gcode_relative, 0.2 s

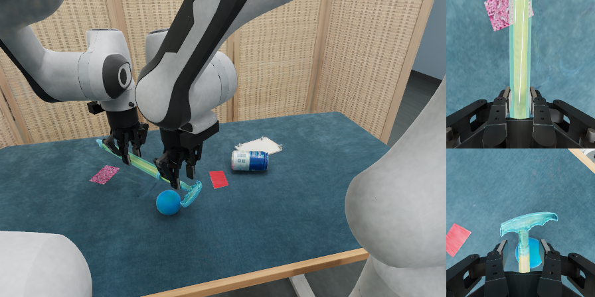R 378 13 133, 0 -1 -100, -62 78 -1, 42. L 535 138 114, 0 0 -100, 62 -78 0, 24. Camera -147 54 543, 82 -22 -53, -26 -97 0

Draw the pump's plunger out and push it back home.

T1 G91 G1 X-0.1 Y-0.1 Z-5.1
T2 G91 G1 X0.0 Y0.0 Z0.0 A0.0 B0.0 C0.0 S0.0
